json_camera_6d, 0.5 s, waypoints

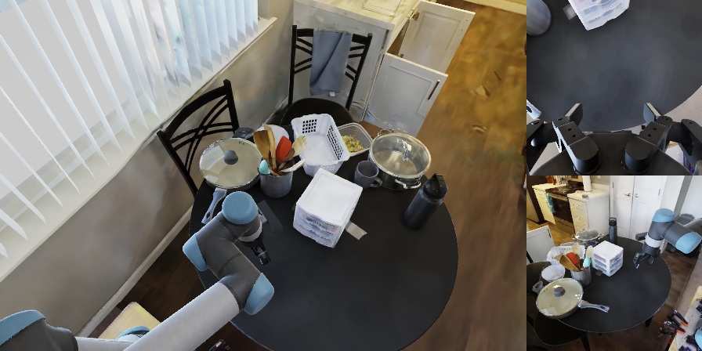R -22 213 1034, 11 49 86, 52 71 -48, 85. Camera 1231, 0 -59 -81
{"arm": {"position": [-0.022, 0.213, 1.034], "rotation": [0.846, -0.502, 0.178, 0.521, 0.709, -0.475], "gripper": 0.085}}

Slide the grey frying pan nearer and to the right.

{"arm": {"position": [-0.111, 0.120, 1.204], "rotation": [0.453, -0.882, 0.132, 0.874, 0.410, -0.262], "gripper": 0.085}}
